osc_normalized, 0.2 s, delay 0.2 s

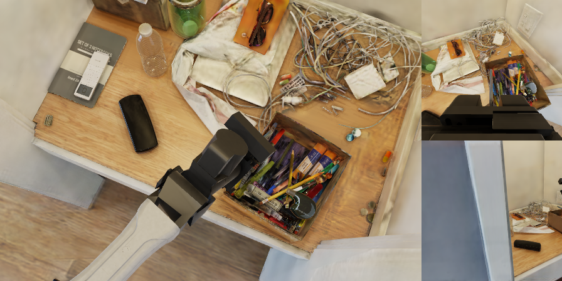R 535 -157 181, 66 -24 -72, -36 -93 -1, 7. Camera 360 -186 1007, 23 11 -97, 45 -89 0

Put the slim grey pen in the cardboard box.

[0.038, -0.088, -0.006, -0.004, 0.007, -0.024, 1.00]
